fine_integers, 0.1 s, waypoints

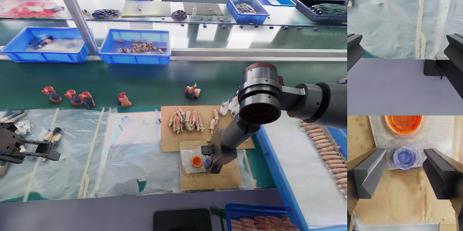R 338 -50 16, 0 0 -100, 100 -10 0, 40. L 328 462 151, 3 -2 -100, 3 -100 3, 82. Camera 205 115 563, 53 -6 -85, -5 -100 4
33761,-5038,1559,23265,21105,63,4033,32783,46162,15065,31158,499,472,8194

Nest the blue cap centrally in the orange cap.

33741,-5437,359,23291,21104,69,3593,32777,46159,15064,31157,488,470,8194
